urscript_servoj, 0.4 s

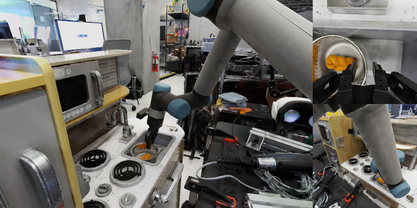R joints -211 -33 99 -162 -80 -35, 634 -182 -5, 16 10 -98, 8 -99 -8, 32. Camera 291 439 482, 42 -83 -37, -89 -45 0
servoj([-3.6901, -0.5778, 1.7360, -2.8210, -1.4011, -0.6182])
rq_move(158)

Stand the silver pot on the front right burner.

servoj([-3.6908, -0.5658, 1.7374, -2.8428, -1.4038, -0.6016])
